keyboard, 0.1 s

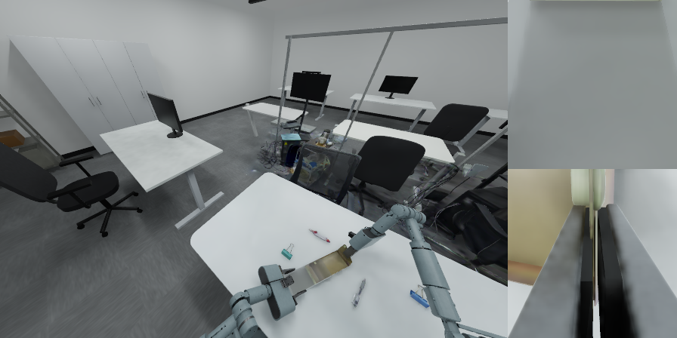R 454 747 285, -34 93 -14, 87 37 33, 1. L 190 772 184, 78 55 30, 35 0 -94, 75. Base. Camera 797, 0 62 79, 100 0 0

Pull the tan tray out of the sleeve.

R> d6 w2 x1 L> x41
